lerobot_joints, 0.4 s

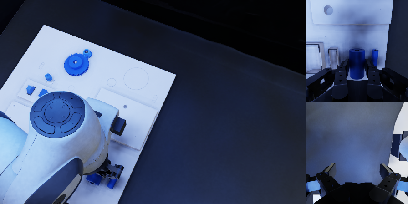R joints 0 -41 0 -154 0 111 44, 322 -254 298, -3 0 -100, -100 0 3, 85. L joints -8 -2 -9 -170 0 168 -58, 309 155 44, 0 0 -100, -7 -100 0, 31. Camera 196 -13 787, 37 13 -92, 33 -94 0
{"right_j1.pos": -0.1, "right_j2.pos": -40.6, "right_j3.pos": -0.4, "right_j4.pos": -153.8, "right_j5.pos": -0.2, "right_j6.pos": 111.4, "right_j7.pos": 44.4, "right_grip.pos": 100, "left_j1.pos": -8.4, "left_j2.pos": -1.7, "left_j3.pos": -8.8, "left_j4.pos": -169.5, "left_j5.pos": -0.5, "left_j6.pos": 168.1, "left_j7.pos": -57.9, "left_grip.pos": 36}

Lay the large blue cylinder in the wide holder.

{"right_j1.pos": -0.1, "right_j2.pos": -40.6, "right_j3.pos": -0.4, "right_j4.pos": -153.8, "right_j5.pos": -0.2, "right_j6.pos": 111.4, "right_j7.pos": 44.4, "right_grip.pos": 100, "left_j1.pos": -5.8, "left_j2.pos": -12.8, "left_j3.pos": -4.2, "left_j4.pos": -170.6, "left_j5.pos": -2.3, "left_j6.pos": 158.0, "left_j7.pos": -49.0, "left_grip.pos": 0}
